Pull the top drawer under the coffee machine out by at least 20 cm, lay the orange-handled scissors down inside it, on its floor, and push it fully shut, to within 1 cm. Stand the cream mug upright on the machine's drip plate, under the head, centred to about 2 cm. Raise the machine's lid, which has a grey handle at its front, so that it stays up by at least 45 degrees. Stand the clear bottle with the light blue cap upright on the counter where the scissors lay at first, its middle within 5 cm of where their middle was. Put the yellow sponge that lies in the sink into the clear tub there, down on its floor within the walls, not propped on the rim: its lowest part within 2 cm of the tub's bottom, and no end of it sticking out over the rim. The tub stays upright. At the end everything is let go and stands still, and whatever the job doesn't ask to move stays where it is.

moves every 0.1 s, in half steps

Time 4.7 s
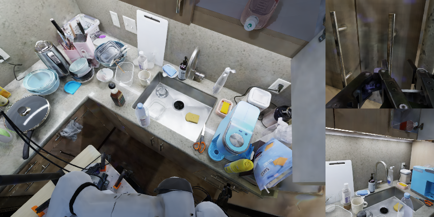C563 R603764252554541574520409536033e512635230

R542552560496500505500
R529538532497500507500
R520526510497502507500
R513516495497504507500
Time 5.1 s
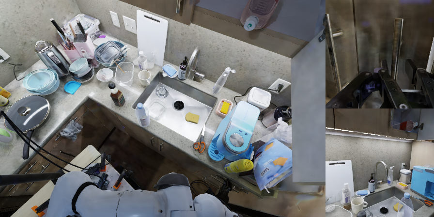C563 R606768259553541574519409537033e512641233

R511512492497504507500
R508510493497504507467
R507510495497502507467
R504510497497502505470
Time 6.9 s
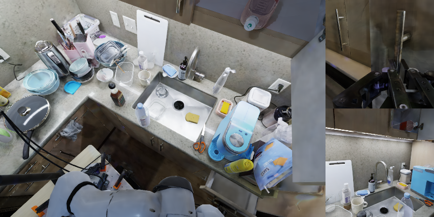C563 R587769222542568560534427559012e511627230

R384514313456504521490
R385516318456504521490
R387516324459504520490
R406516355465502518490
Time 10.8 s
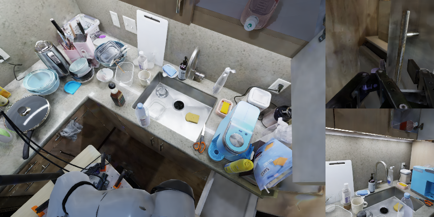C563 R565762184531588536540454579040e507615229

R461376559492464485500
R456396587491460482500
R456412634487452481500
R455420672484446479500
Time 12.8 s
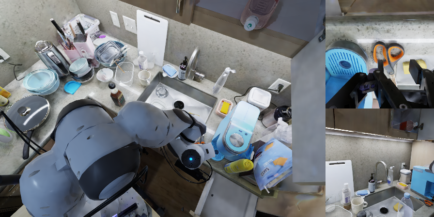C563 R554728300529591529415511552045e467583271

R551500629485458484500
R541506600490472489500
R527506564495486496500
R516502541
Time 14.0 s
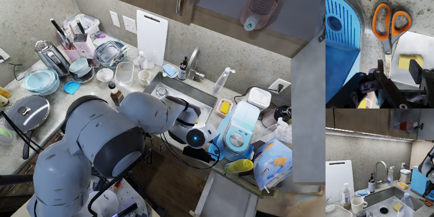C563 R560728316531591528409519537045e467589278

hold
hold
hold
hold
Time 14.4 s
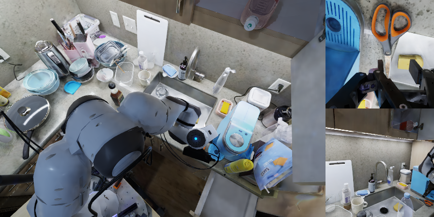C563 R560728315530591528409519537045e468589279

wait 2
R504512506
R508524511
R518556522500504500511
R529586532502508501511
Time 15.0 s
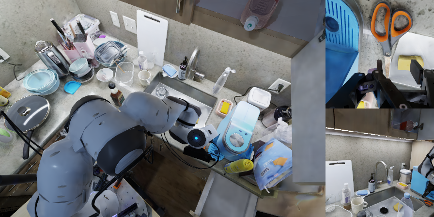C563 R561731317529591528409518537052e469592281

R532596535502508501511
R535596533502508501500
R533576525502506501500
R530556521503506499500
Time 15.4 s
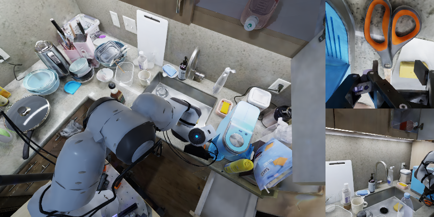C563 R564744320529592526409517538059e473602286

R523530516505506498500
R516514512505506498500
R511502510505504498500
R508498506
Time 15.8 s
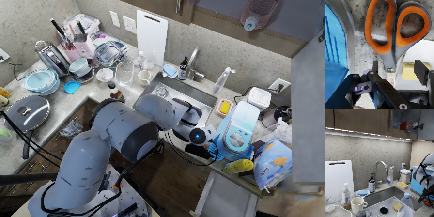C563 R566747322529592526410518539059e475606287

R505498504504504500460
R503500504504504500460
R502500501503502499460
R503500499501500498460
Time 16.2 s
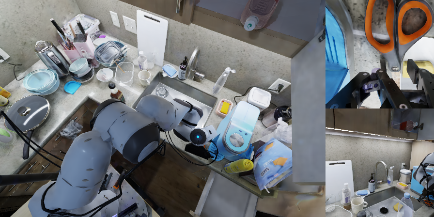C563 R566747322529592528410516541034e476606287

R503498499499500497462
R500498500499498497471
R494486495498498499476
R490474489498498499476
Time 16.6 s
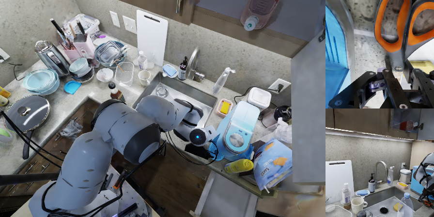C563 R567747322530591528410517541024e476606286

R481444475498500499476
R469414463
R464408459
R458414462
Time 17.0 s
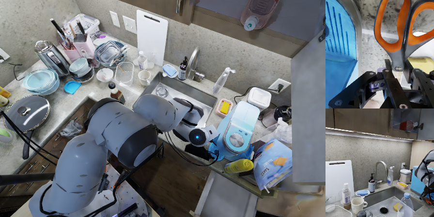C563 R566739320532591528411518542024e474600284

R462440468
R466464475
R470482479496496505490
R475492483496496505490
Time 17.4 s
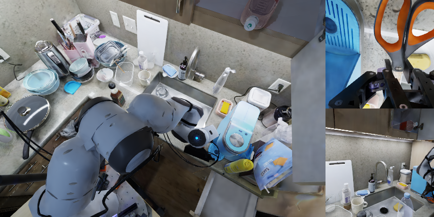C563 R564734318531591528411518541024e472595281

R478494485
R482492487
R484492492
R487492498
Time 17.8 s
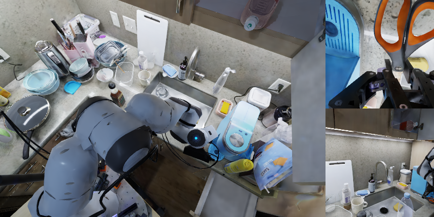C563 R562734316531591527410519539024e471594281

R491494500
R497496501
hold
hold
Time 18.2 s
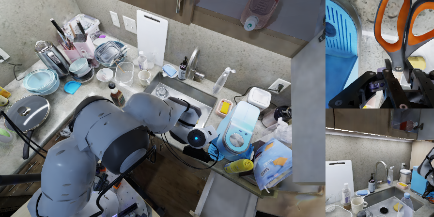C563 R561733316529592527410517540024e470593280

R502504501
R502504501
R502504501
R502504501
R502504501
R502504501
R502504501
R497502488501506498490
R491502473500512500490
R476500431502528501490
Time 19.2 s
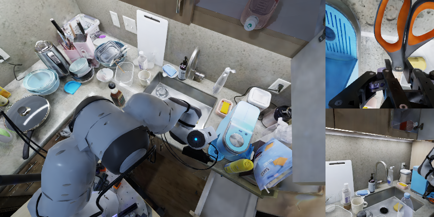C563 R561733314530592527411516543024e470592280

R464494394503542499490
R449488358503554499490
R436480338503560499490
R442478326504562502490
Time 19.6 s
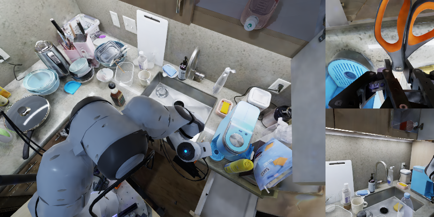C563 R554735294535592519428514568024e469589277

R452476319504564502490
R487484319502562501490
R517494322503558499490
R554508337503552499490
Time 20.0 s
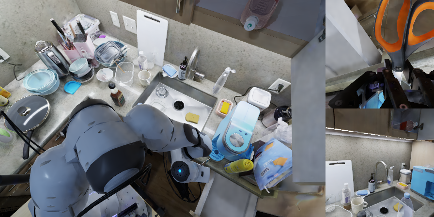C563 R553734267539592508453513587024e471586272

R584520348504550500490
R613534361504544502490
R636544374502538501490
R649554389500534500490
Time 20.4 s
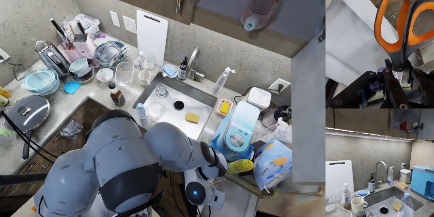C563 R568735245539592501473510596024e481591266

R655562399500532500490
R657566405499530502490
R658570403499530502490
R643568407500532500490
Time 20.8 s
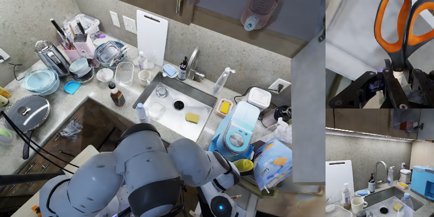C563 R588742230538593497488509599024e493602262

R630562409498530499490
R592554429498526499490
R560546449499522497490
R523560471499520497490
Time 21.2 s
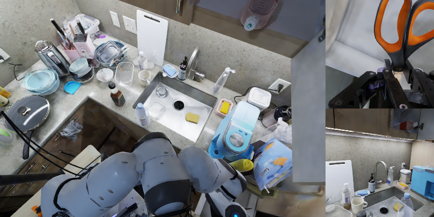C563 R599749219536593492501508600024e500615261

R500576482499520497490
R498614490499516497490
R504646491499512497490
R513648491498508495490
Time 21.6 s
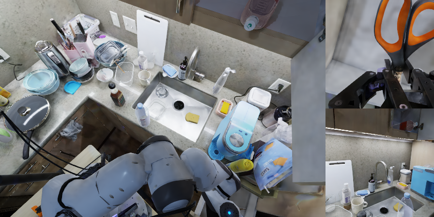C563 R595764219533594490508507599024e504624261

R520638485496504494490
R525602485497502492490
R530570488497500492490
R531536491497498492490
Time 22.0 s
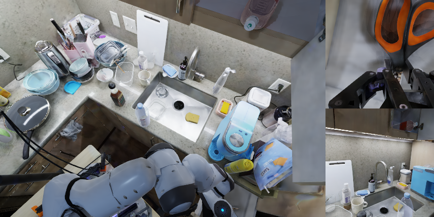C563 R595779218533594489510508599024e507637259

R529514494497498492490
R500500500500500500490
hold
hold
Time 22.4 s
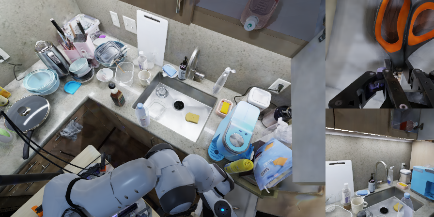C563 R595780218533594489509508599024e507639258

hold
R498500499500500500525
R498500499500500500525
R498500499500500500524
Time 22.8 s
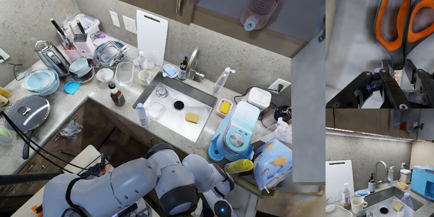C563 R595780218533594489509508599036e507639258

R498500499500500500517
R498500499500500500508
hold
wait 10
R497484501
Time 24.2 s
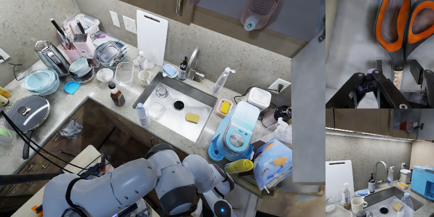C563 R595780218533594489510508599048e507638258

R492468503
R480426506
R468388511
R454358509501496503500
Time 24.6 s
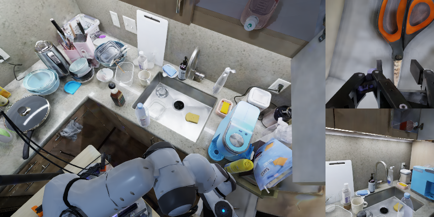C563 R595771218534593489510508599048e506630258

R439340506501494503500
R423358476504484502500
R410384448504476502500
R402428413506468501500
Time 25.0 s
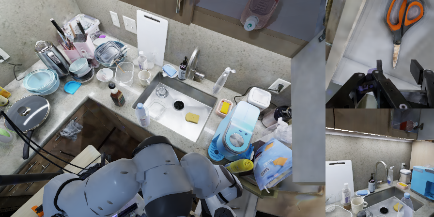C563 R587751214535593491501509600048e501610255

R403460393509464500500
R405482374514454498486
R408492365515448496486
R417504367516448494475
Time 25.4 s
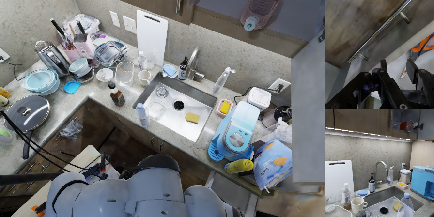C563 R572749193535594503478505598035e500601239

R426510373515452492484
R446540410511462492473
R462568440507470495480
R485610475504480497483
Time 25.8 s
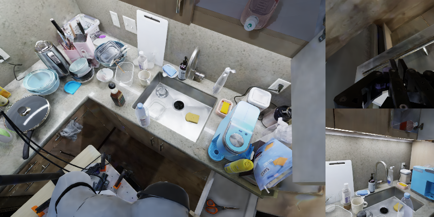C563 R561753178536592516461500592008e501602226

R504642495501488498492
R526638515501492498494
R537624524502492496500
R558584550503488493500
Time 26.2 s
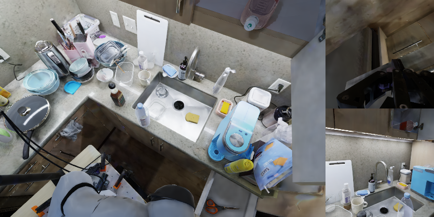C563 R561769182535592519456498590000e506613225

R576550572506484487500
R593526598508478484500
R601514617509476482500
R611510642512472479500
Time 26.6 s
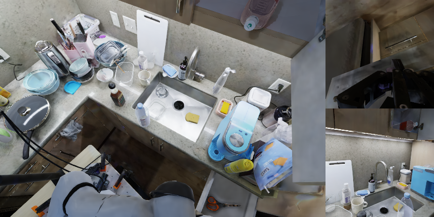C563 R569773194536590525446498584000e508618227

R621508663517470479500
R624508671518470477500
R622508670518470477500
R620508666517470479500
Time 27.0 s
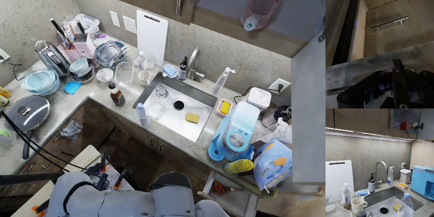C563 R583773217539585536434498575000e509622233

R617508663518470480500
R613508661518470480500
R612508660518470480500
R600508639515474483500
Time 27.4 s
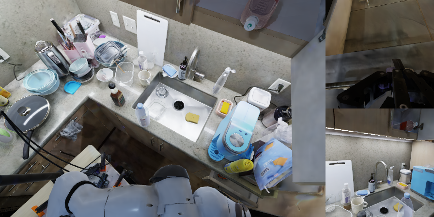C563 R596774238540579547425499566000e510627238

R589508620513478486500
R572508595509486491500
R560508573507492495500
R549508559507496499500
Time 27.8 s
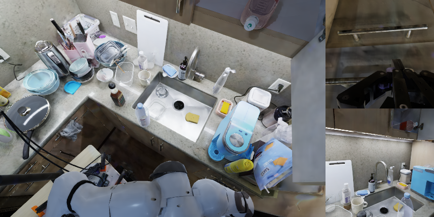C563 R603773251540576552420501560000e511632241

R545508550506498501500
R536508540
R530508530
R524508525
